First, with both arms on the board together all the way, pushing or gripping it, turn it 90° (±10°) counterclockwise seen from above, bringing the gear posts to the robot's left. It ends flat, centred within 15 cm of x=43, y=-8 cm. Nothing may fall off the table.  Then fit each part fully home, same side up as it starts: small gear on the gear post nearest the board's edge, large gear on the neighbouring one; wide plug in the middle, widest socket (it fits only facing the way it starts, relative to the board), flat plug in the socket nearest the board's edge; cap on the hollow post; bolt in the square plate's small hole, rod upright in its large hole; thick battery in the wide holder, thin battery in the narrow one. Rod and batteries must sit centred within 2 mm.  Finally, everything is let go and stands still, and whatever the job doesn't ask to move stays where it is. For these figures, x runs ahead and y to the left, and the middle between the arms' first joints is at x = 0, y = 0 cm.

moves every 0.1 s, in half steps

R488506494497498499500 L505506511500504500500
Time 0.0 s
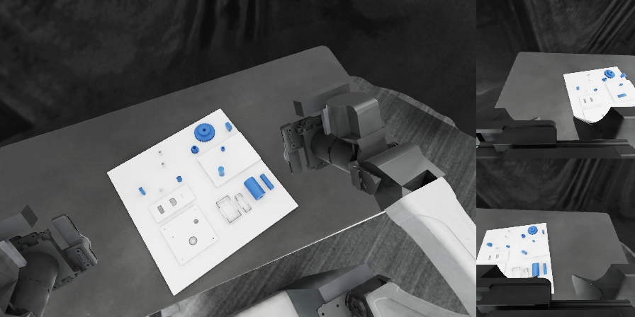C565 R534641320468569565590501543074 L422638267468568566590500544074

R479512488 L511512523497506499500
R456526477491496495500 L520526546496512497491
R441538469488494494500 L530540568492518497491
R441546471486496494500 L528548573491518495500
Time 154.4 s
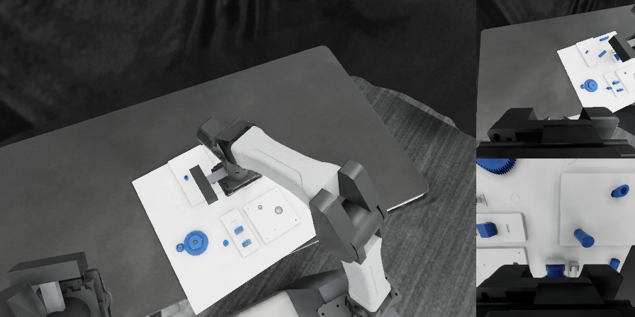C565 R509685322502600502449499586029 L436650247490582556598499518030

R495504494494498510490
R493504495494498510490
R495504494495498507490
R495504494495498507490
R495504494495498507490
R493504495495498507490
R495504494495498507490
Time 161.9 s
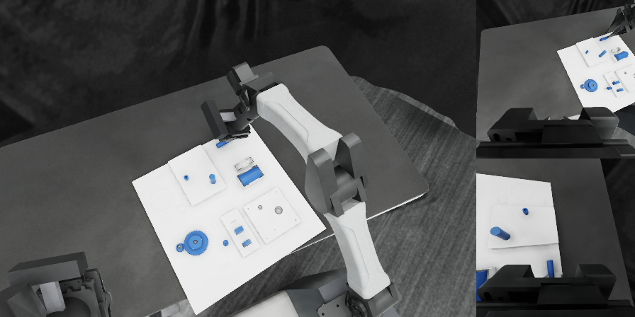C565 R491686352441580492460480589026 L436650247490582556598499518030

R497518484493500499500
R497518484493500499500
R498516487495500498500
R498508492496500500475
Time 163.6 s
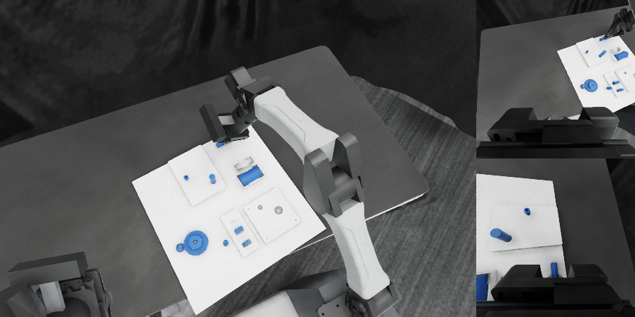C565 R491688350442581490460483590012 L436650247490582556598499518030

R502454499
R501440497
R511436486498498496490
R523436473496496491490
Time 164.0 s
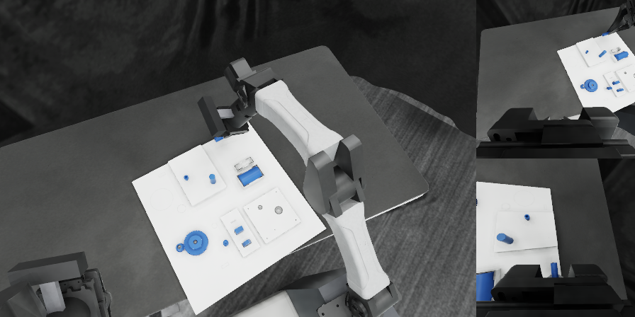C565 R490681351441580491460481590012 L436650247490582556598499518030

R542448449494494478490
R559452434496490469490
R551456444499490474490
R553456443502488472490
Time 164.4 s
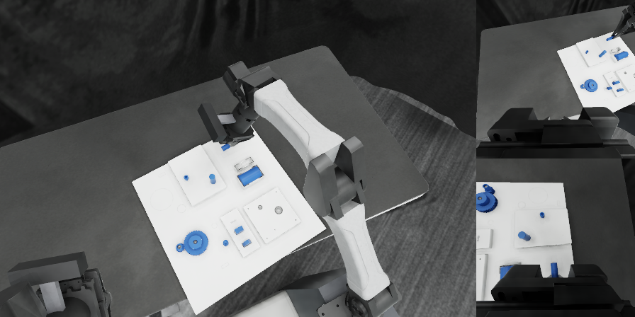C565 R496681344452586484456492590012 L436650247490582556598499518030

R552458451506490475490
R555466449506490475490
R546472458506490480490
R537474471508492485490
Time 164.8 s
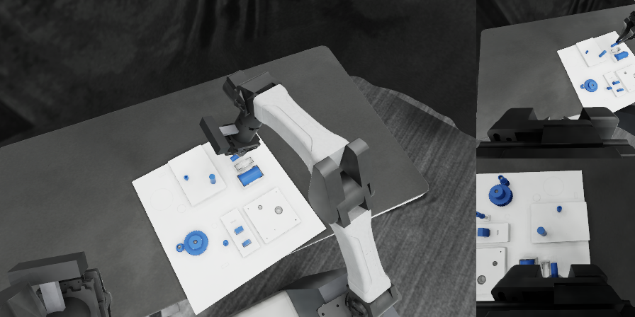C565 R502682336463591480452500588012 L436650247490582556598499518030

R529476482508492489490
R524474486509492491490
R513466496512494497490
R511466499513494498490
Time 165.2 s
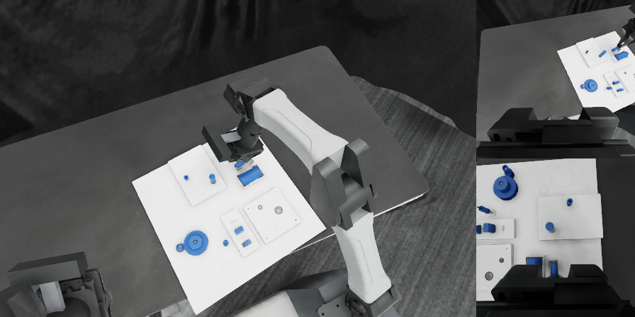C565 R505684333469592478451505587012 L436650247490582556598499518030

R507470501511494499490
R506472504513494500490
R504470505512496503490
R504470505512496503490
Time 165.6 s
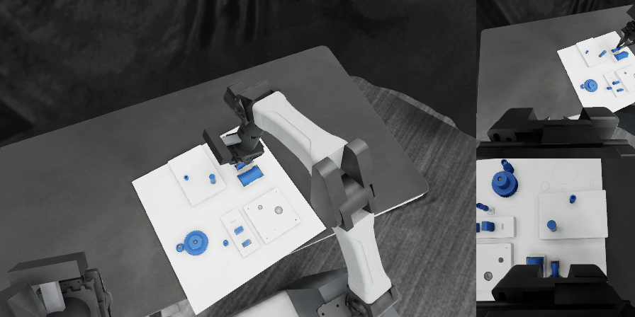C565 R506686332470593478451505587012 L436650247490582556598499518030

R503468505511496504490
R502468504510496502490
R503468505510496502490
R502468504510496502490
R502468504510496502490
R503468505510496502490
R503468505510496502490
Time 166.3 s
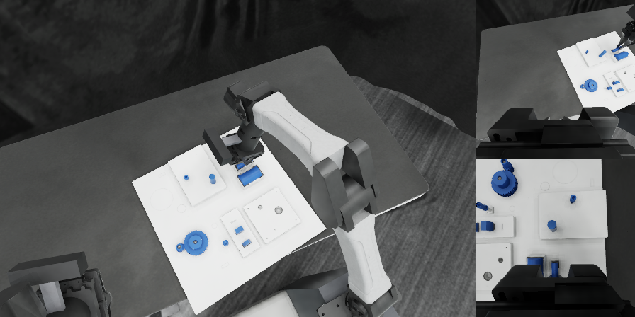C565 R506685332470593479450504587012 L436650247490582556598499518030

R502468504510496502490
R502472504508498503490
R499482503
R498496501
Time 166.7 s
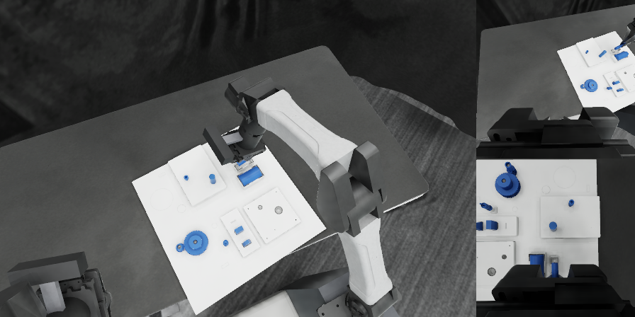C565 R506681333469594483449499586012 L436650247490582556598499518030

R500506500
R500508500
R500508500
R500508500
R500508500
R500508500
R500506500
R498506501
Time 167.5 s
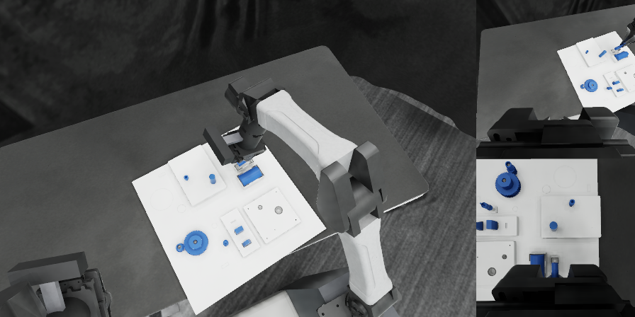C565 R506681333469594483449499586012 L436650247490582556598499518030

R498504501
R498504501
R500504500
R500504500
R500504500
R500504500
hold
R500506500
R500508500
R499510498
R501514497
R500516496
R500516496
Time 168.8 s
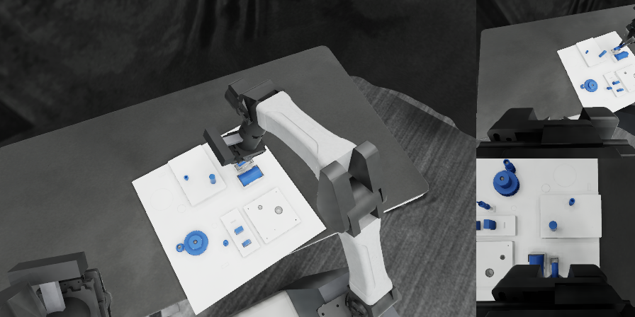C565 R506682333469594483449499586012 L436650247490582556598499518030

R498514496
R498516496498500501490
R498514496
R498512496
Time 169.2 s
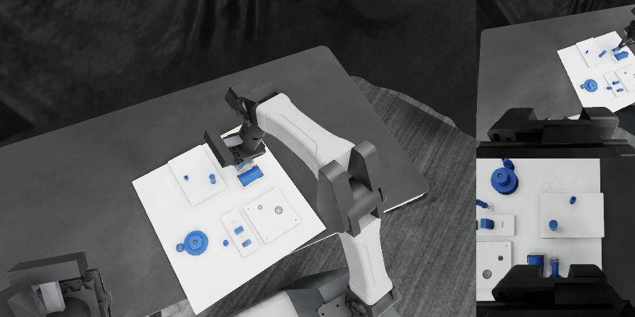C565 R506684333469594483449499586012 L436650247490582556598499518030

R498508496
R498506496
R498504496
R498504496
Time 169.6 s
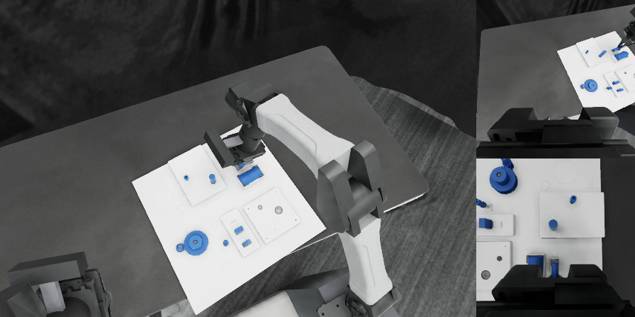C565 R506685333469594483449499586012 L436650247490582556598499518030

R498502496
R498502496
R498502496
R498502496
R498502496
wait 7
R499500498
R496502497
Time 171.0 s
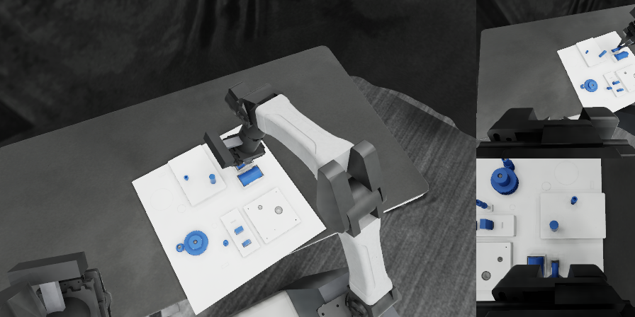C565 R506685332469593482449500586012 L436650247490582556598499518030

R495502498
R495502498498500501490
R495502498497500504490
R496502500495500507490
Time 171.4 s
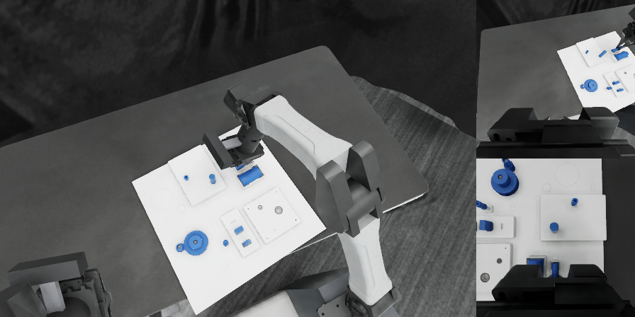C565 R505685332468593482449500586012 L436650247490582556598499518030

R498502501493500512490
R498504501488500517490
R497504499486500522490
R495504498486498522490
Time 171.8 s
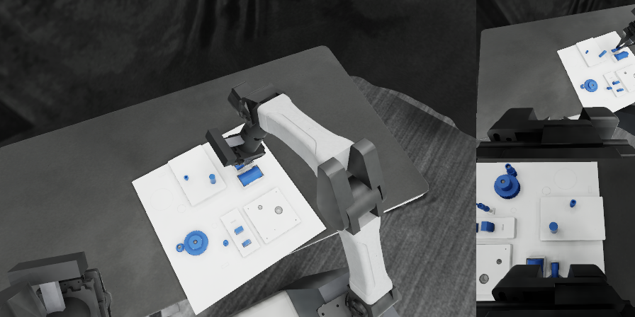C565 R505686332463590478449500586012 L436650247490582556598499518030

R495504498487498524490
R495504498488496521490
R495506498489496519490
R495506498492496515490
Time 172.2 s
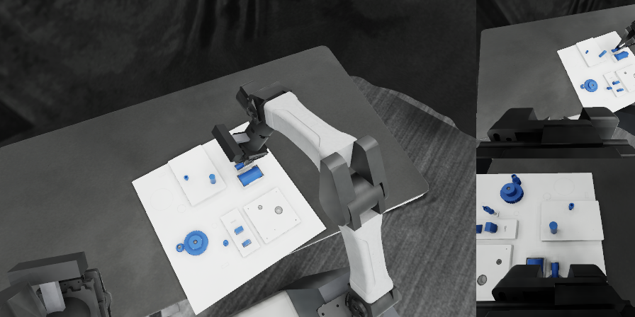C565 R505687332456586474449500586012 L436650247490582556598499518030

R496506497494498512490
R497508499495498509490
R500510500496498506490
R500510500
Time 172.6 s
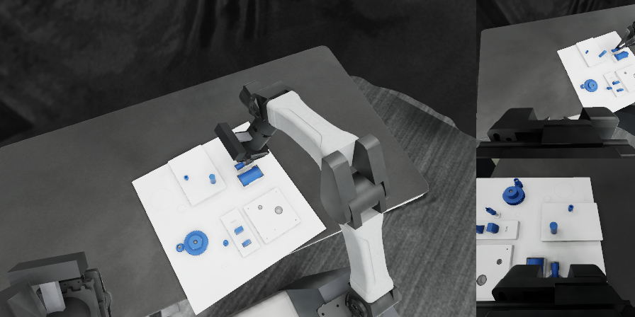C565 R505687332453584472449500586012 L436650247490582556598499518030

R500510500
R500510500
R500510500
R500510500
R500510500
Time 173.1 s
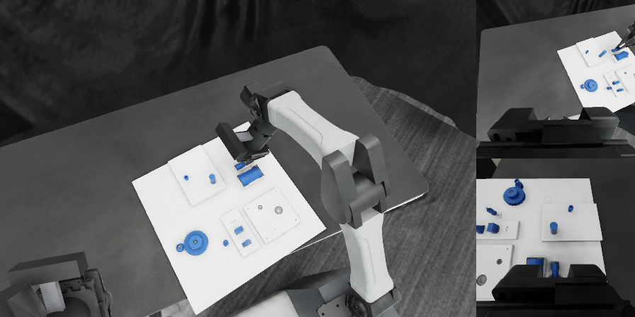C565 R505687332452583472449500586012 L436650247490582556598499518030

R500510500
R500510500
R500510500
R500510500
R500510500
R500510500500500500514
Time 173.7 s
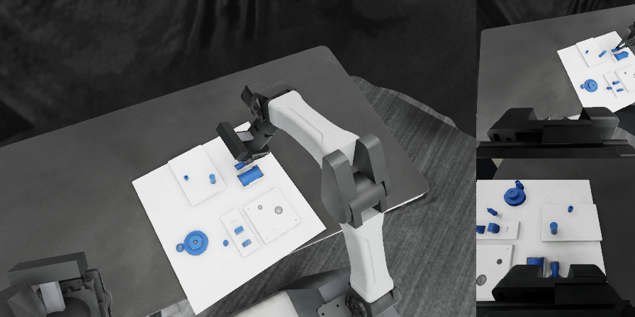C565 R505687332451583471449500586012 L436650247490582556598499518030

R500510500
R500508500500500500518
R495506509
R495502509506498499505
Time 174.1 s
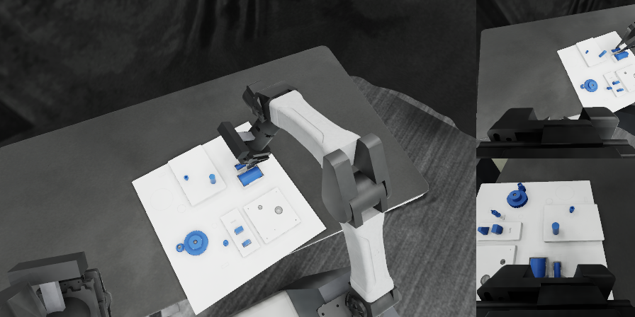C565 R506687331451582470450502586026 L436650247490582556598499518030

R495500509
R495498509
R495498509
R495488509
R494480510
R489462510505504497500
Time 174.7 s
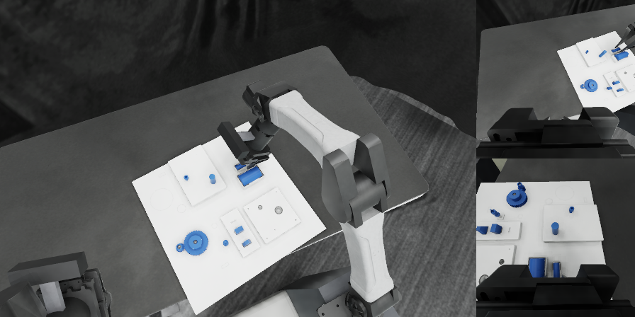C565 R505687332451582470449501586030 L436650247490582556598499518030

R487444504505508497500
R477424498505520496500
R469412491504530494500
R460406486505542493500
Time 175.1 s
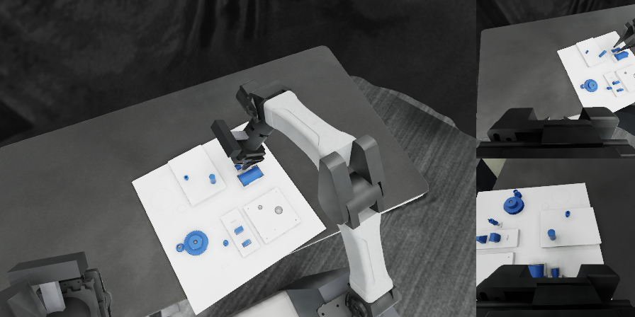C565 R502685329451582470455506589030 L436650247490582556598499518030

R454400491513548494500
R451404499517554494500
R454422502517558494500
R457442503514562491500
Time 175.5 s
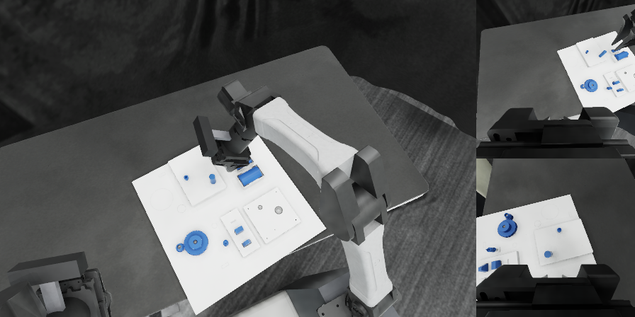C565 R492678325449584481474506596030 L436650247490582556598499518030

R460452504514564491500
R458450505514564491500
R456444506515566495500
R455438508516566497500
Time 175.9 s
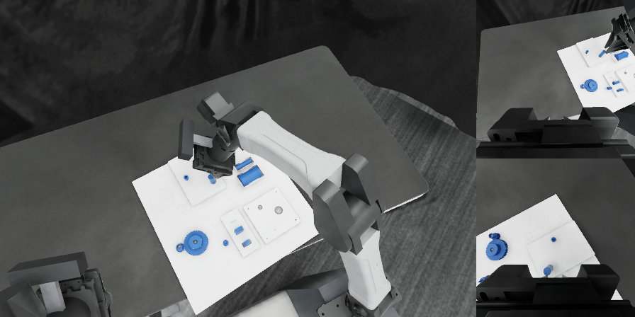C565 R486680322453588493499507600030 L436650247490582556598499518030

R455438508516566497500
R439440503514564502500
R421442498516560506500
R406446494515556513500
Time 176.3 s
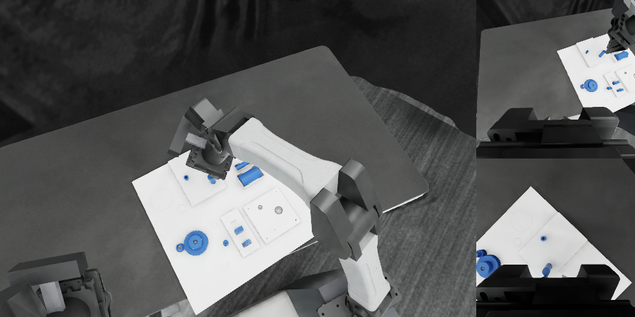C565 R487680322467594509529501596030 L436650247490582556598499518030

R394450491514548520500
R385454491510538526500
R378458490509532533500
R370462489509524538500
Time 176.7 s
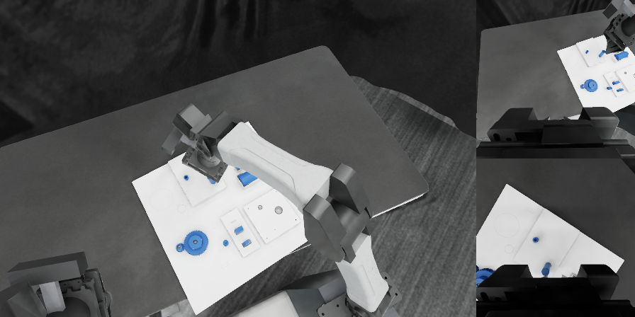C565 R487679321479596518547494588029 L436650247490582556598499518030

R366466489511520541500
R360468490509516542500
R360468490508510545500
R355470490507506548500
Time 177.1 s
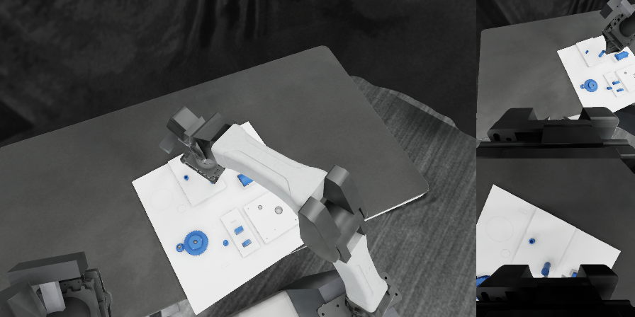C565 R487679320486597522555490583029 L436650247490582556598499518030

R355472490509502551500
R356472492507500552500
R356472492507498552500
R356472492507496552500
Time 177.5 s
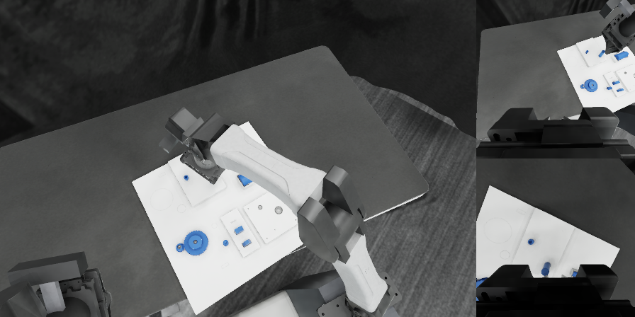C565 R487679320487597522557489582029 L436650247490582556598499518030

R356472492507494552500
R356472492507494552500
R356472492507494552500
R356472492507494552500
R356472492507494552500
R356472492507494552500
R356472492507494552500
R356472492507494552500
R356472492507494552500
R500500500500500500500
hold
R496498497
R495498498
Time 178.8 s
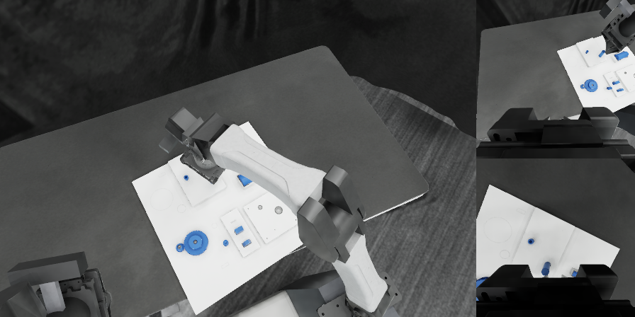C565 R487679320487597522556489582029 L436650247490582556598499518030

R495498498
R492498497
R493498499
R492498497
R492498497
R492498497
R492498497
R493498499
R493498499
R493498499
R493498499
R493496499
R495496498
R496492497
R498488496
R500480496501502506500
R503472496502502508500
R503464496502502513500
R503450501505502515500
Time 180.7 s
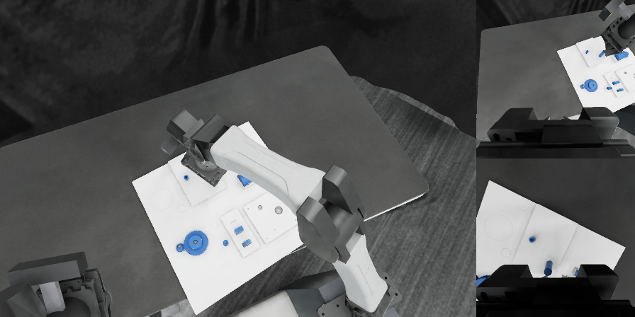C565 R488681318487597519557492582030 L436650247490582556598499518030

R502436508510502520500
R504420513512504521500
R508412516514504520500
R506414517515504517500
